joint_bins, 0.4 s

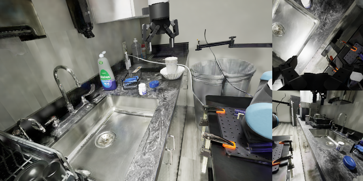R joints -206 -105 105 -89 -89 32, 401 -43 462, 0 1 -100, -85 -53 -1, 85. Camera 284 524 574, 37 -81 -46, -93 -35 -15

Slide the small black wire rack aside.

121 177 95 110 126 191 255
